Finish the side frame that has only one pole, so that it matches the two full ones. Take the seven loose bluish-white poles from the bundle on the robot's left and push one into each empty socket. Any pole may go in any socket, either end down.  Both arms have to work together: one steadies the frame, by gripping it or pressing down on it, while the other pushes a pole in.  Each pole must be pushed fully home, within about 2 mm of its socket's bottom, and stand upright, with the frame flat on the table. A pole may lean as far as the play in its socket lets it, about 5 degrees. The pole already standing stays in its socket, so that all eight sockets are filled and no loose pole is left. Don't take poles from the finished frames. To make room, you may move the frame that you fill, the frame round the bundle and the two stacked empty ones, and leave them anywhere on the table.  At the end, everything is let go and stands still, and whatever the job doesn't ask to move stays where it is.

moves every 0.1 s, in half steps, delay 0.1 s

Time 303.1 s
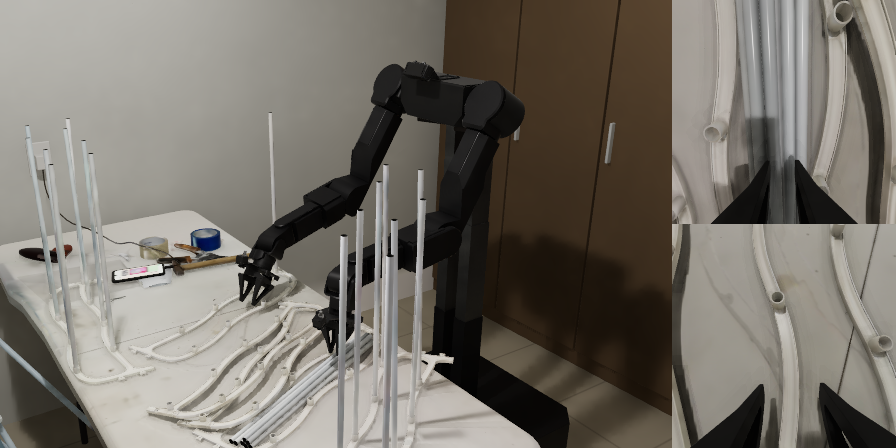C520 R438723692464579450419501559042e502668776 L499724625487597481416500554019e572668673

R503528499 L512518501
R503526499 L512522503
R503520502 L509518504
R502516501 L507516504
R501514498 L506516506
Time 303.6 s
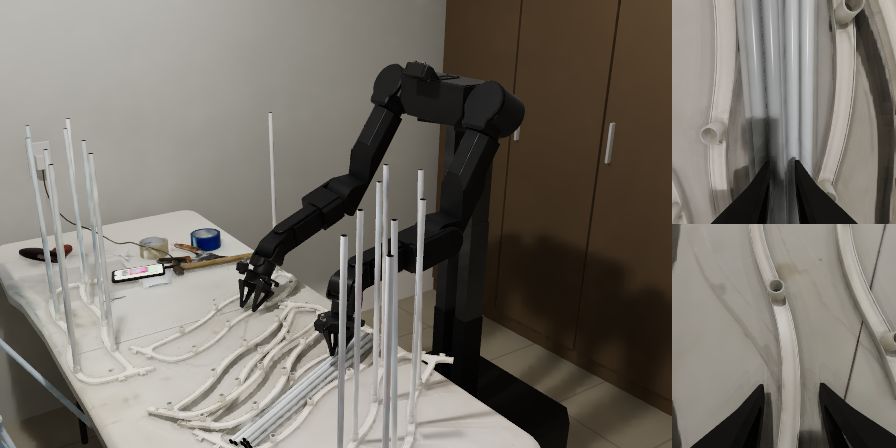C520 R438728692464579450419500558042e501666774 L500727625487597480416500554019e573669673

R501516498 L507518507
R501510498 L506518509
R502510501 L509520511
R500510500 L509520511
R501508498 L508514510
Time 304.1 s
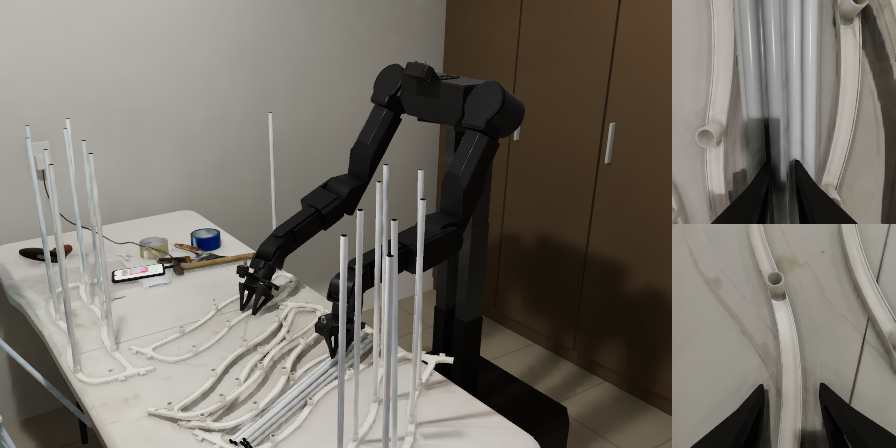C520 R438730692464579450419500558042e500666773 L500728625487597480416500554019e573669673

R503504499 L506512509
L506512509
L506512509
L506512509
L506512509
L506512509
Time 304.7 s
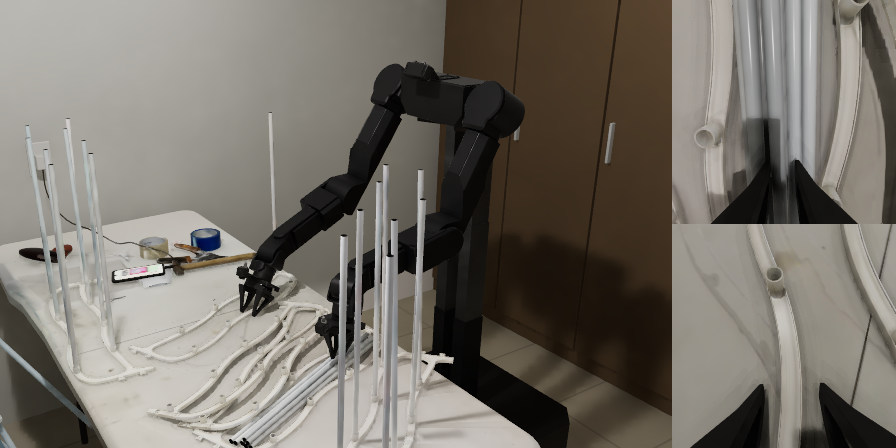C520 R438731692464579450419500558042e500665773 L500729626487597480416500554019e573669674

L506510509
L503506507
L504506505
L505506503
L505506503
L505506503
L505506503
L505506503
L505504503
L505504503
L503504502e504498493
L503504502
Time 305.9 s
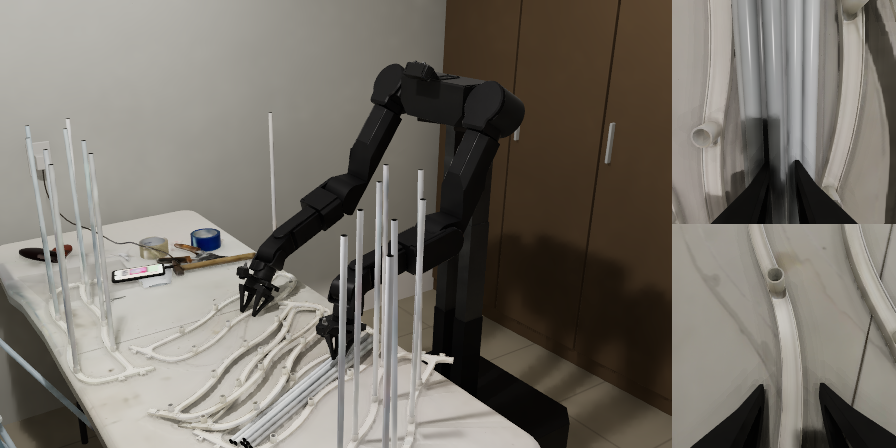C520 R438731692464579450419500558042e500665773 L501729626487597480415499553019e573669674

L501504506
L501504506
L501506506
R498500499500500500460 L501504506
R500500500500500500460 L501504506
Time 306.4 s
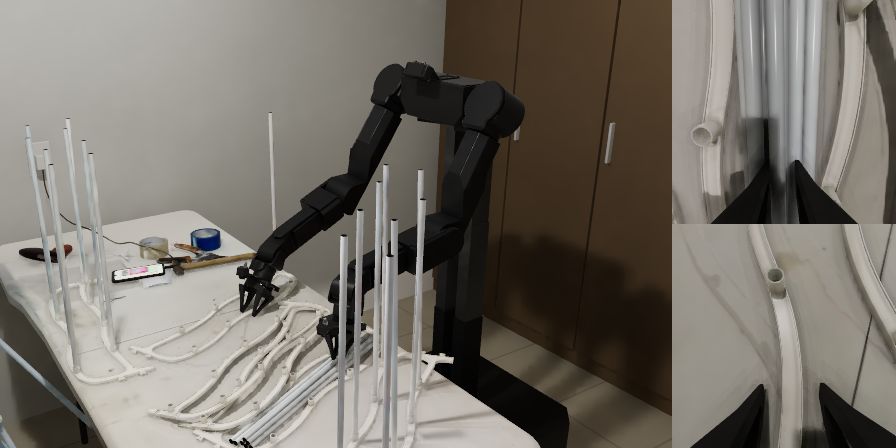C520 R438731691464579450419500558042e500665773 L501729626486597480415499553019e573669673

R500502500500500500473 L501504506
R500502500500500500488 L502504504
R499504502500502500488 L501504506
R499502502500502500488 L502504504
L502504504
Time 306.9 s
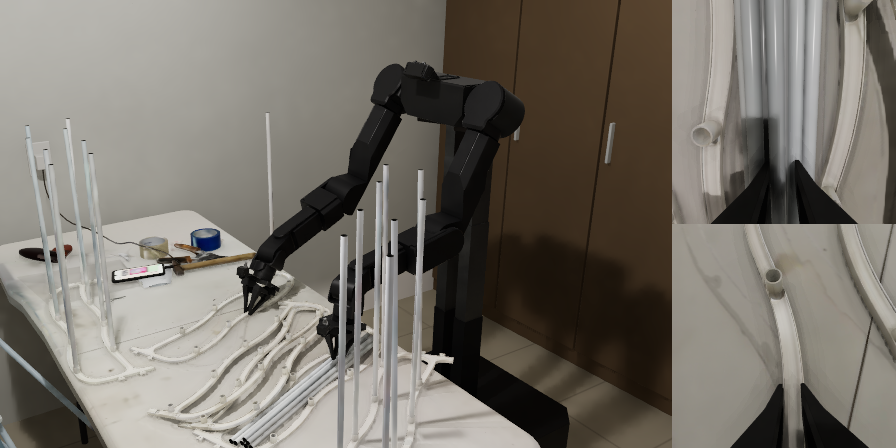C520 R438731691464579450419500558013e500665773 L501729626486597480415499553019e573669673

L502504504
R502500501 L501504506
L502504504
R502492501500498500490 L501506506
R501488503 L501504506
R504486508499494502490 L501504506
R508490513499492502490 L502504504
R506494516499492502490 L502506504
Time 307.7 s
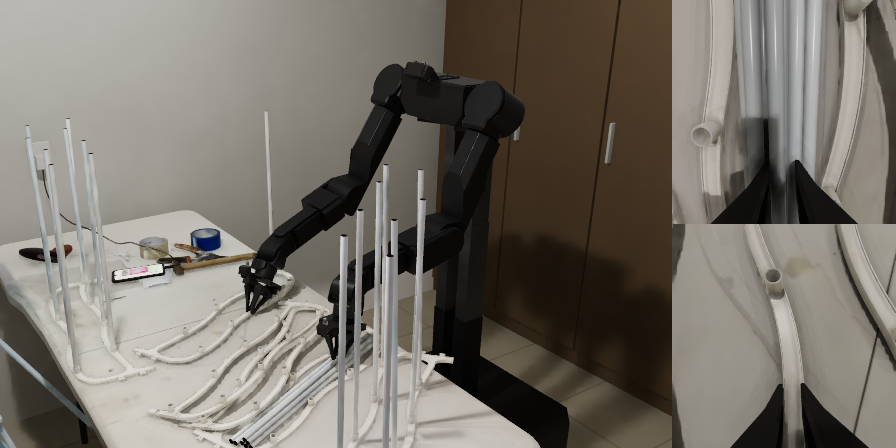C520 R440730690466579449417501555013e501666773 L501729626486597480415499553019e573669673

R497496522501494503490 L501504506
R497496522501494503490 L501504506
R501496517499492502490 L502504504
R500502514 L502504504
R493504514 L501504506
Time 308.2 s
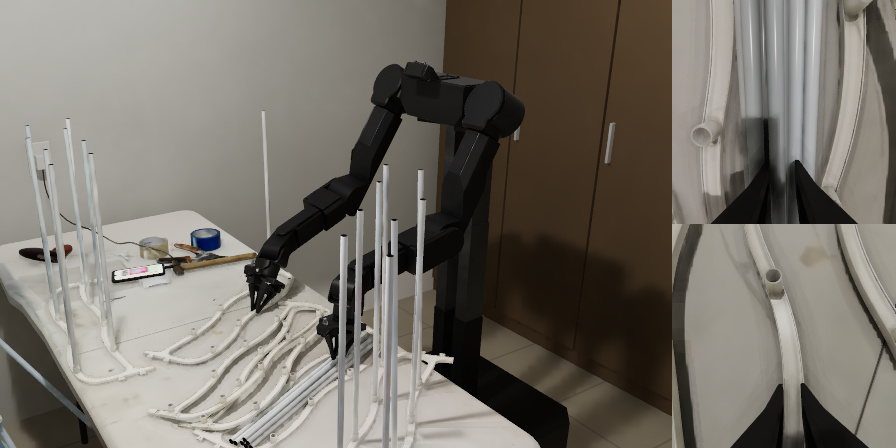C520 R443730692470579446413500549013e502667777 L501729626486597480415499553019e573669673

R492502512 L501504506
R492502512 L501504506
R492502512 L501504506
R492500512 L501504506
R493500510 L502506504
R497500505 L501504506
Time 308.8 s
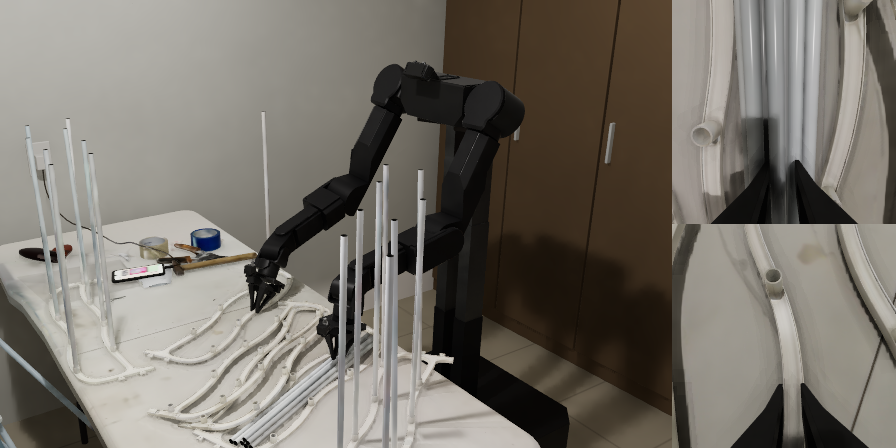C520 R442730693470579446413500549013e501667778 L501729626486597480415499553019e573669673

L502504504
L501504506
L502504504
L501504506
L501506506
L502506504
L501504506
R500500500500500500530 L502504504501502498481
R500500500500500500530 L502504504501502498481
R500498500500500500524 L503500499500500500491
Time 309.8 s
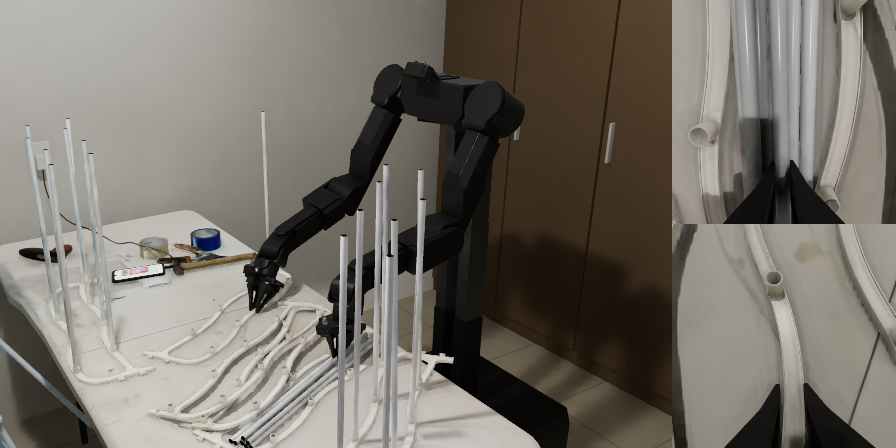C520 R442730693470579446413500549027e501667778 L501729626486597481415499553010e573669673

R500498500500500500506 L499496497500498500491
R500484500 L498484492500498500491
R502472501 L495472489
R502442501 L491452484
R503422499495500504500 L487430477493502503491
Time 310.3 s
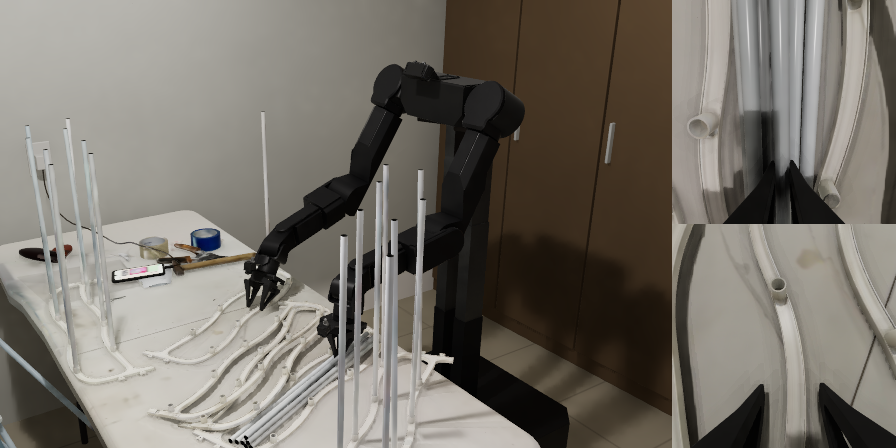C520 R443727693471580447413500549042e502668779 L502729628489598484415499552010e574669673

R511402498488500507500 L479416481488504511491
R524396497486500507500 L468408486485506519491
R528404497484500509500 L460418502483510525491
R528414497487500508500 L455432513483512529491
R524424497489502505500 L453442524486512529491
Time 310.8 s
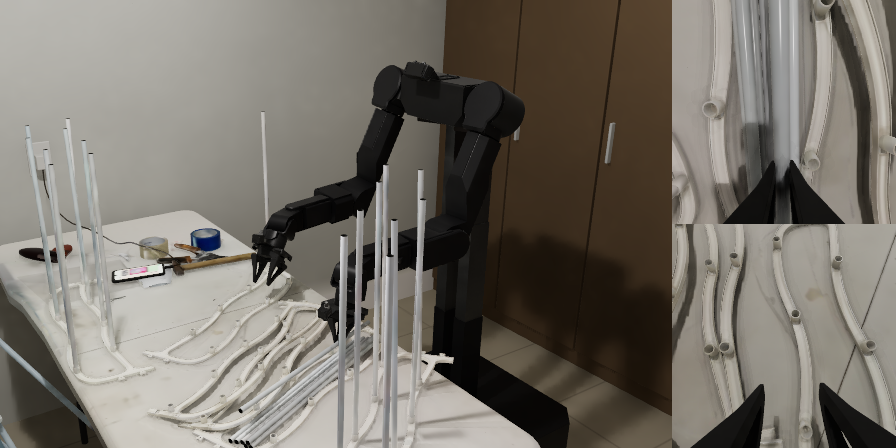C520 R449707694469575442412500548042e509673785 L501720630482597481417495556010e578672676

R525424495488500504500 L450436531489512531491e517510511
R528424495488500504500 L440426539489514534491e511508512
R531428494487500506500 L447422529484516530491
R533426491485500504500 L452422525486514532491
R535426495488500504500 L451422534488514533491
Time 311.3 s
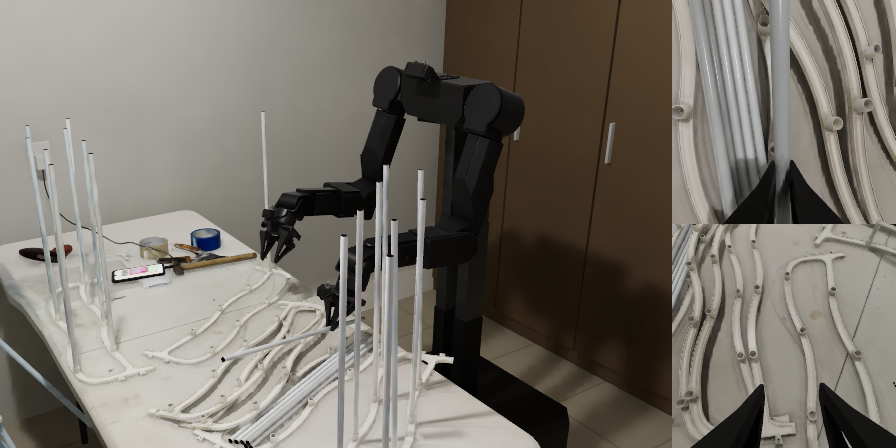C520 R454692694466570437412500547042e514675787 L496714637464591478424486564010e584675680

R531426494488500504500 L449422540490514532491
R531424494486500503500 L449426543490514532491
R531426494486500503500 L452426543489514534491
R531428497488500504500 L458430541489514534491e513504506
R531428497488500504500 L461432544490514532491e515504503
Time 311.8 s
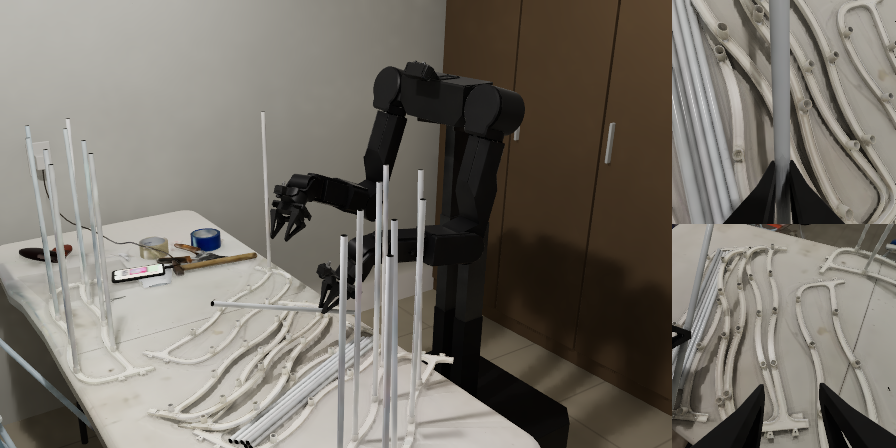C520 R461676694465564432412501547042e518677787 L491706645444580477435476573010e589678685

R532426495488500504500 L466432540487516530491
R532428495489500502500e498500492 L471432529487514530491
R533426493488500504500e493498493 L474436531487514530491
R535424495488496507500 L473436533486514532491
R527424499488498507500 L476438532487512530491
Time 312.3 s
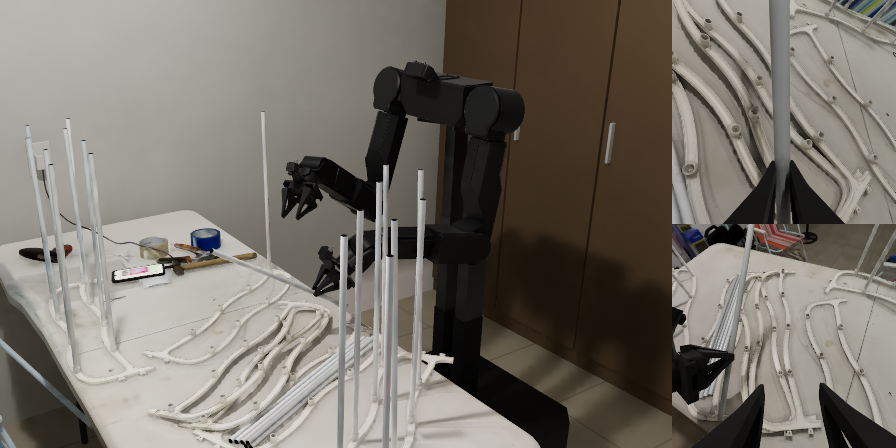C520 R470659693464558427412503546042e519677784 L485698658424563481452467581010e595680689

R527420496488500507500 L478440533490512529491
R530416491487498506500e477490477 L479438534489514531491e518498488
R531416490486498507500e470486480 L483440532487514530491e518498483
R529418493489498509500 L489442534484516530491
R527422499490500508500 L489442538486516532491
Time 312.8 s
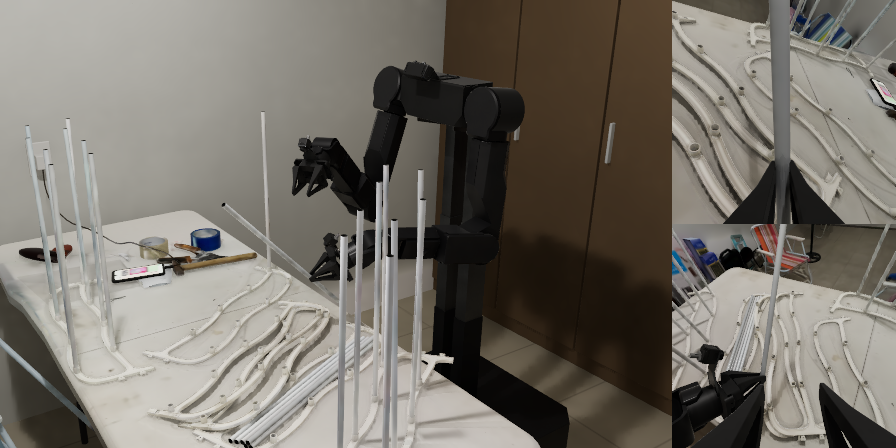C520 R477642693463550422411505545042e516675781 L483692668411544486469464588010e601680691

R519434496491500506500 L489448534489512527491
R514448490491498506500e465482488 L490446537488514528491
R504466491495500504500e457480500 L488440543485518536491
R492488476500500507500 L494450552484520538491
R482498462 L499466548487518534491
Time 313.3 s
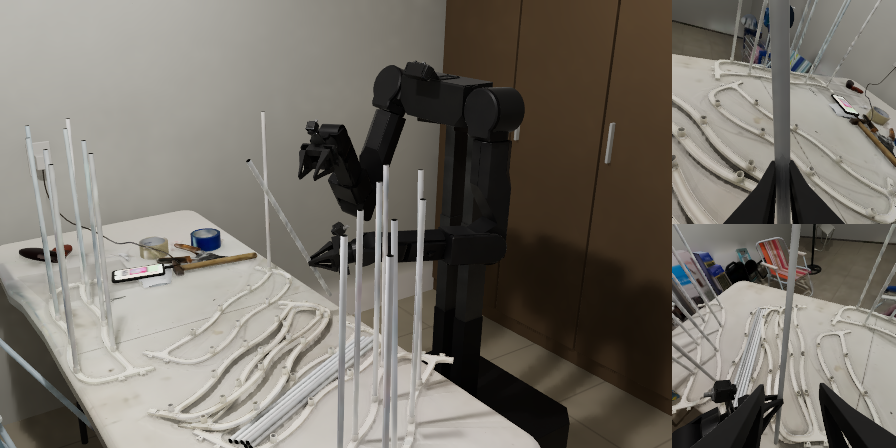C520 R481632692462545419411504544042e511673778 L482685680402518496489466593010e606681691

R483510467e474484492 L498480528490512522491
R483508467e470482492 L496488517490508515491
R484506470 L494478516489508517491
R479510474 L495480518490510515491
R485508476 L496482514491508513491
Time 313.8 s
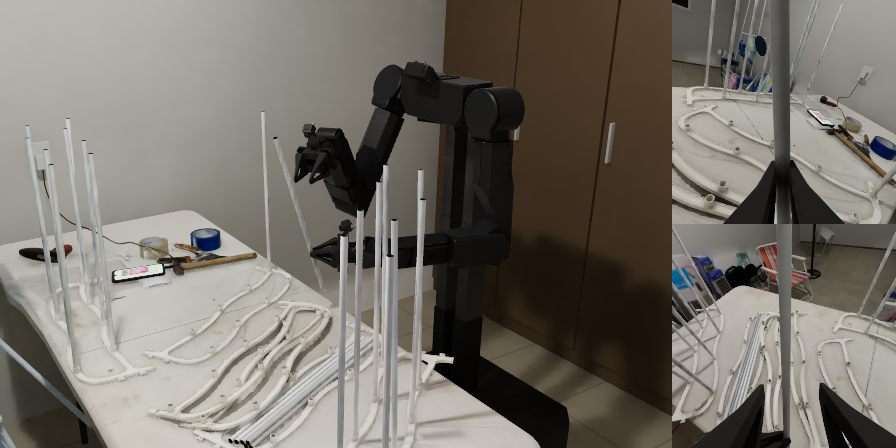C520 R478633685461544419411504545042e506670776 L483683688400501504503469595010e608680690

R488504478e478486493 L496484507491506511491
R489500481e476484496 L496482507491506511491
R490502483 L494480508491506511491
R486504486 L494480508491506511491
R488504482 L494478508491506513491
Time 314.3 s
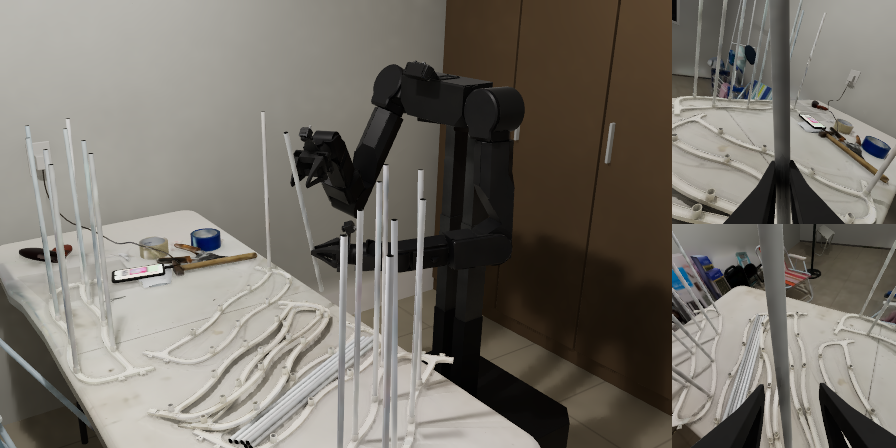C520 R476634681461545419411504545042e504668775 L483683692400494508509472596010e609680690

R491500484 L495480504493504510491
R495498489e484490499 L494482498494502506491
R496498495e486490500 L492478497494502506491
R495496497 L492478497492502504491
R491496499 L491478496492502504491
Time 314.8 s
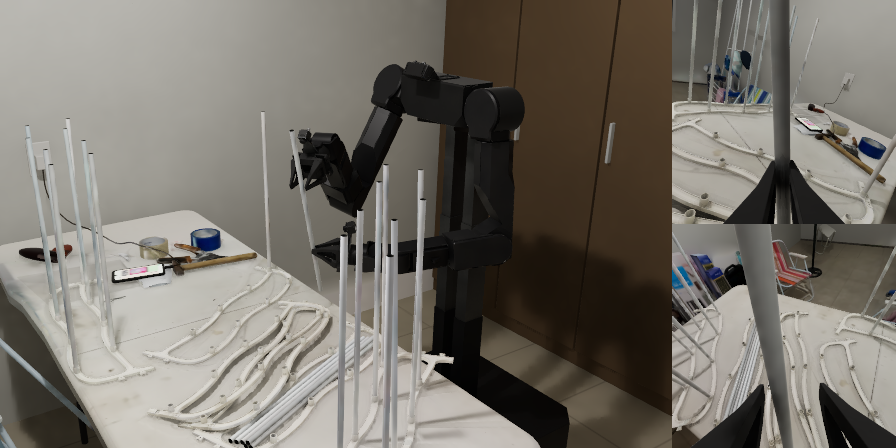C520 R476635680462545419411504544042e502667775 L484683693401491509511474596010e609680689

R492496497 L492476497494502506491
R494498498 L492476494494502506491
R496498499 L492478494495502504491
L492482494
L493482496
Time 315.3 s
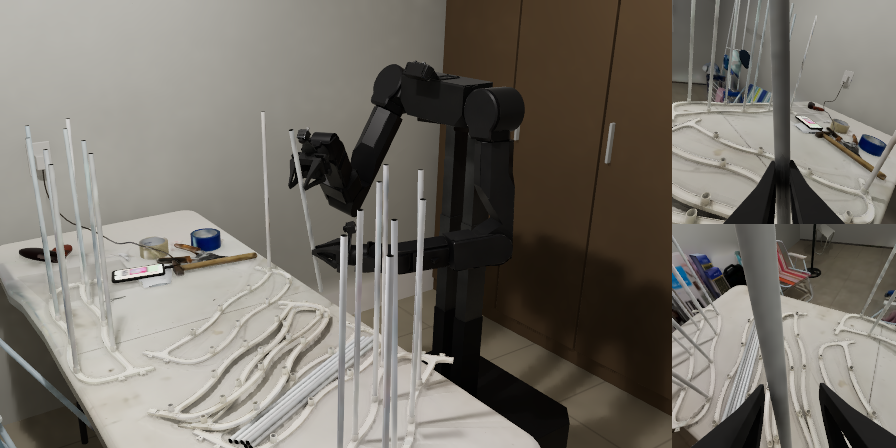C520 R475635679462545419411504545042e502667775 L484684693401492510512475596010e609680689

L496486499
L497492501
L498494499
L498496499
hold
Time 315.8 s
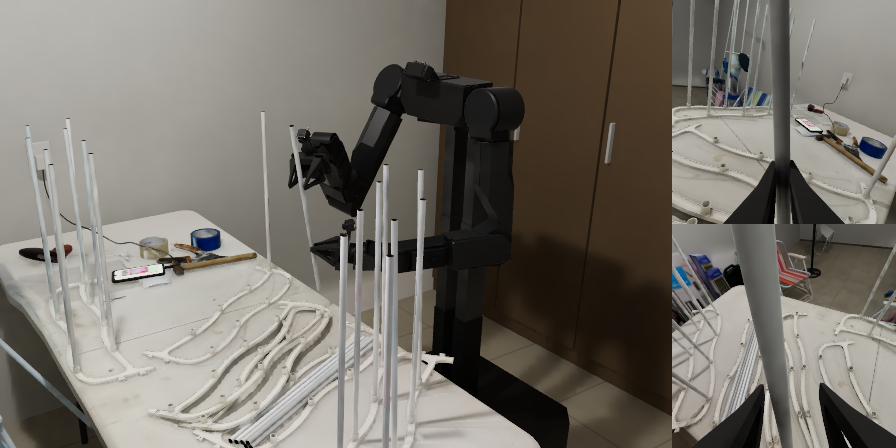C520 R475635679461545419411504545042e501667775 L483681693401490510512476596010e608680688

hold
hold
R503502495502498501460
R508502491502498504460
R511502488502498504473
R509502489501500503490
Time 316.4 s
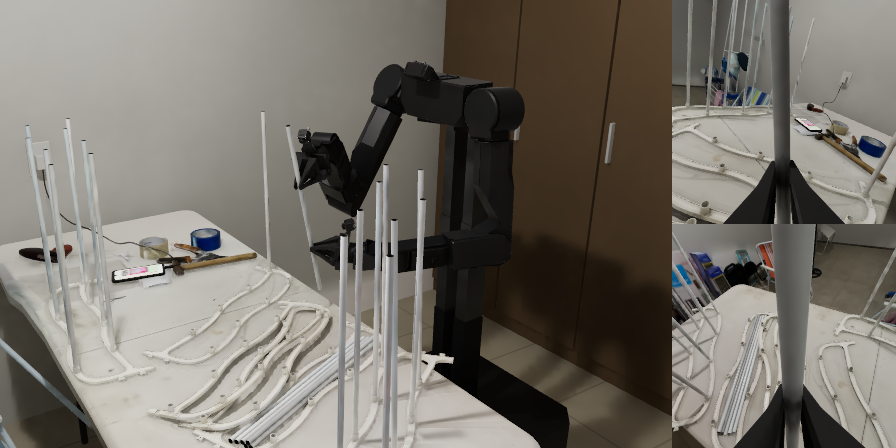C520 R476635679462545419410502544011e501667774 L483681693401491511513476596010e608680688

R504502493501500503491
R503504495502500501491e493496500
R503504495e493496500
R506502494
R505502496
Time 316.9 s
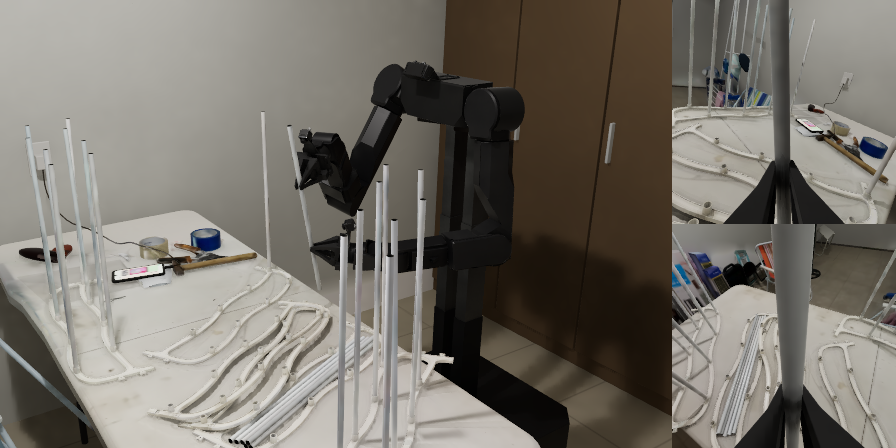C520 R476635678461545420410502544010e500666774 L483681692401490510512476596010e608680688

R504502498
R504504498
R502502497
R502504497
R501502498
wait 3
L501500503502500501514
L501500503502500501511
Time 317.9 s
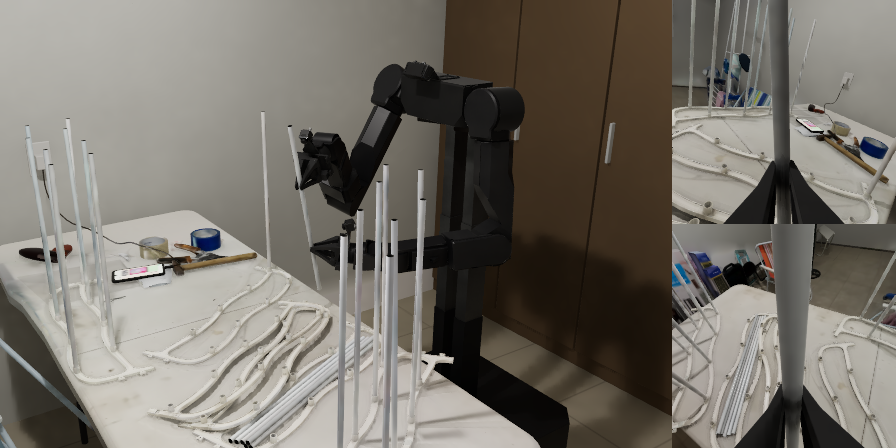C520 R476635677461545420410501544010e500666774 L483681692401490510512476596010e608680688

L501502503500500500509
R498494503
R498494503
R499494504
R498496503 L504502498
R498496503 L508502498
R497496501 L521508502498498499500
R496496499 L534514503495498497500
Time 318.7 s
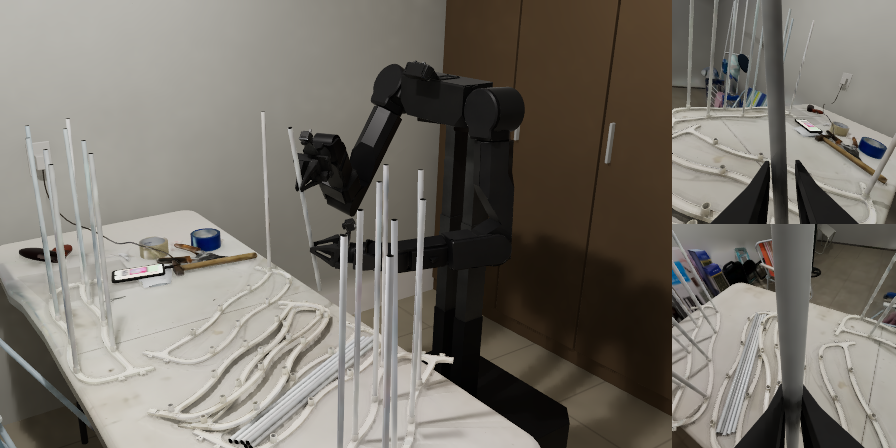C520 R476635677461546420410501544010e500666774 L483681693401490511513476596020e608680688

R472494488496504499491 L523542523488496489500
R448490477491506499491 L503558536478494486500
R448496477495506497491 L492546540488496489500
R445498475496508495491 L484546545491496489500
R439494469493508496491 L480552547486494486500
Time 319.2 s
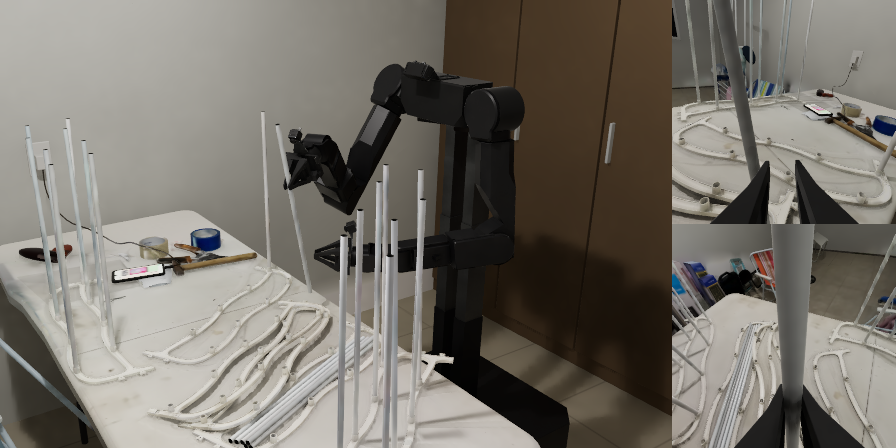C520 R468634675458542419412503547010e498664772 L485688697400498507507491599020e610681691

R431492463492508494491e472472477 L478560555487494484500
R453498476496506495491 L485542543494496491500
R451502479497506498491 L487542542494496491500
R440502472492508497491 L483554539486494486500
R424500466493510493491 L478562555485496483500
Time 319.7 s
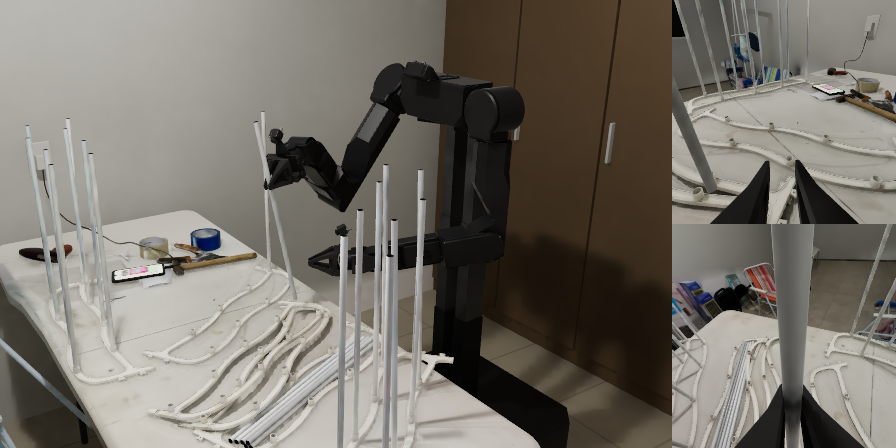C520 R455631668454536419415508552010e494660769 L480698705400507500500505600020e604682698

R455500474496506495491 L482538545492498490500
R456504475496506495491 L482538538492496490500
R445506470493506496491 L477546535485492487500e457498510
R428506464493508493491 L470554555486494486500e442496514
R452504475496506495491 L474532545488502492500
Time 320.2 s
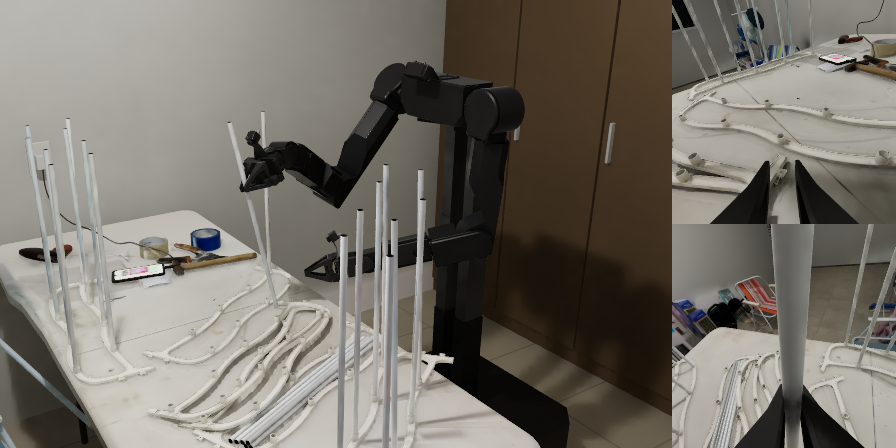C520 R441631662449531420419514557010e490655763 L477710714402518492495518598020e598682704

R455510474496506495491 L478532536489500491500
R447508467492506494491e478466478 L480540530485496490500
R431510463491510492491e471454471 L473546544486494488500
R452508478498508499491 L476528539492498490500e450490510
R459520475499506494491 L485516526497502493500e464492493
